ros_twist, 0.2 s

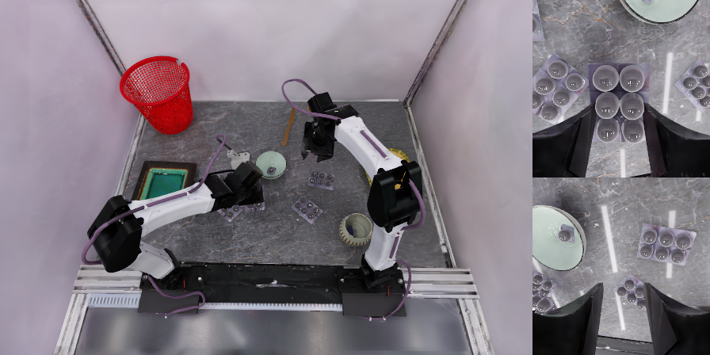R 370 -135 146, 33 14 -93, -8 -98 -18, 46. L 248 58 97, 57 -19 -80, 1 -97 24, 50. Camera -170 -23 956, 49 4 -87, 2 -100 -4

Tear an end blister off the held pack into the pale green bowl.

right_twist: {linear: {x: 0.011, y: 0.278, z: 0.012}, angular: {x: 0.80, y: 0.19, z: 0.03}}
right_gripper: {position: 0.046}
left_twist: {linear: {x: 0.134, y: 0.102, z: 0.011}, angular: {x: -0.71, y: 0.13, z: -0.08}}
left_gripper: {position: 0.043}
